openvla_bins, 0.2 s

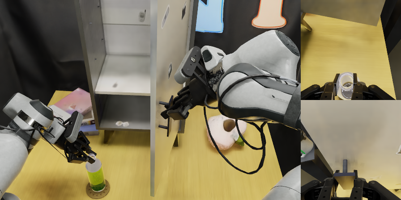R 48 29 811, -63 40 66, 36 -61 71, 31. L -217 213 1101, 65 60 47, -5 65 -76, 28. Camera 1080, 0 -76 -65

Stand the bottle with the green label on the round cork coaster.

120 127 130 128 133 133 0 129 127 129 128 128 126 185
